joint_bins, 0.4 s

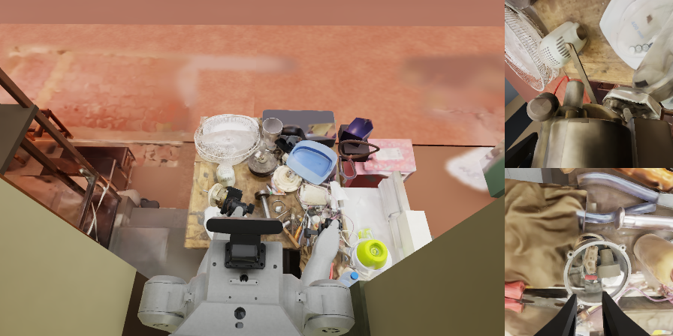R joints 8 7 -22 100 89 21 91, 382 -344 116, 1 7 -100, 100 -5 1, 20. L joints -3 2 -22 -119 -117 4 89, 493 110 339, 55 26 -79, -83 30 -48, 80. Camera -106 -38 1623, 51 3 -86, 2 -100 -2

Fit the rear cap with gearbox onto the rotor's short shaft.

128 128 128 128 128 128 128 57 128 127 129 128 127 127 128 124
